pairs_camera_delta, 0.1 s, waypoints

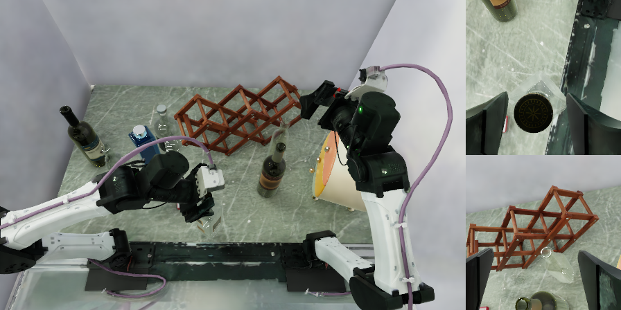R 218 -130 697, -12 -74 66, 93 15 33, 87. L -63 122 746, 76 18 63, 22 83 -50, 61. Camera 947, 4 -52 -85

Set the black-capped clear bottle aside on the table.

R: position x=+0 y=+0 z=+0 | L: position x=+0 y=+2 z=+1 rotation rx=-0.2 ry=-0.2 rz=+0.6 grip=-5
